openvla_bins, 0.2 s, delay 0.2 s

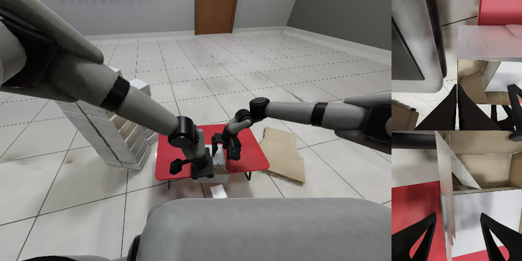R 106 109 586, -22 84 49, -97 -18 -13, 65. L 46 159 500, 35 67 66, -1 -70 71, 1. Base. Camera 542, 0 -70 -71

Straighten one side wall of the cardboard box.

125 128 127 128 126 128 188 128 128 128 128 128 128 0 128 128 128
